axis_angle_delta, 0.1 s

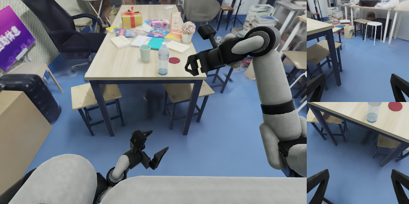R 561 -98 280, 66 34 -67, 46 -89 1, 90. L 358 47 80, 64 -76 -10, -77 -64 0, 89. Base. Camera 63 60 588, 70 1 -71, 1 -100 0

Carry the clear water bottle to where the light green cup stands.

right position: 0.0 0.0 -0.1; rotation: -0.25 0.46 -0.85 0.1; gripper: 8.9
left position: 0.0 0.0 0.0; rotation: -0.84 0.44 -0.31 0.1
base: 0.2 0.0 0.0
